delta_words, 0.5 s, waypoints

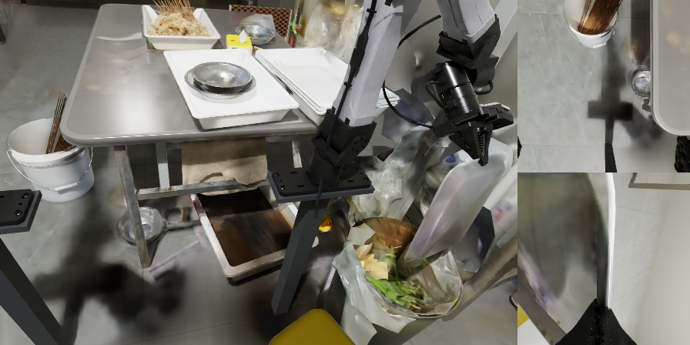R 462 310 463, 35 60 -72, 26 -80 -54, 2. L -537 114 576, -12 89 44, 97 0 25, 94. Camera 427, 8 64 76, 99 -12 0

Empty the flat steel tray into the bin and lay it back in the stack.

R right 2 up 8 away 2 tipaway 20 ccw 1 tipleft 10 close 2 L right 0
